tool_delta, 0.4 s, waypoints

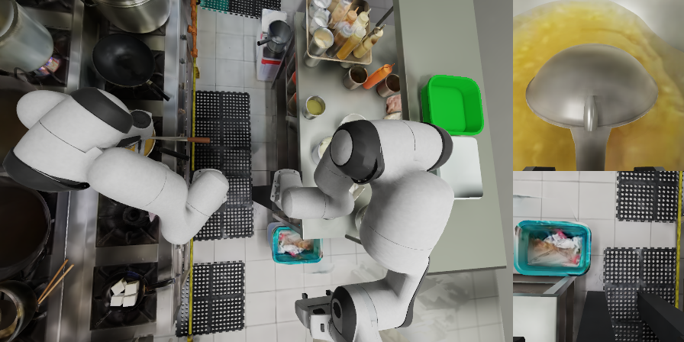R 318 650 -378, -1 100 1, -100 -1 -4, 78. L -429 973 259, -37 93 2, 6 0 100, 42. Camera 1045, 15 98 9, 99 -15 0

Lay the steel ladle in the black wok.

R500500500500500500501 L499501519500500500501
